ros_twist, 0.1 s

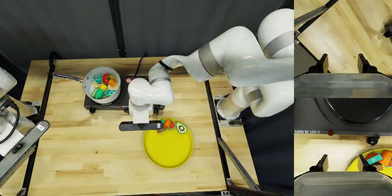R -39 -73 91, 0 -1 -100, -1 -100 1, 64. L -171 308 285, 0 0 -100, 80 -60 0, 59. Camera -299 -82 886, 40 -2 -91, -4 -100 1

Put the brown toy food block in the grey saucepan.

right_twist: {linear: {x: -0.128, y: -0.191, z: -0.004}, angular: {x: 0.00, y: 0.00, z: 0.00}}
right_gripper: {position: 0.064}
left_twist: {linear: {x: 0.000, y: 0.000, z: 0.000}, angular: {x: 0.00, y: 0.00, z: 0.00}}
left_gripper: {position: 0.060}
